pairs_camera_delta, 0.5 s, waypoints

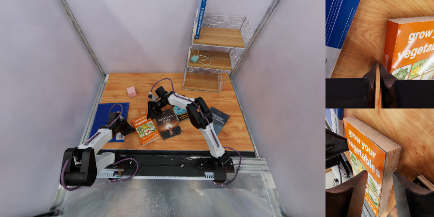R -91 63 931, -75 52 41, 53 11 84, 38. L -208 148 902, 29 3 96, 73 -65 -21, 0. Camera 864, -1 -51 -86

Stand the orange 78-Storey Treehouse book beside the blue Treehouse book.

R: position x=-17 y=+8 z=-29 rotation rx=-7.6 ry=-6.7 rz=+1.7 grip=-1 | L: position x=+4 y=-12 z=-1 rotation rx=+0.4 ry=-1.4 rz=-0.1
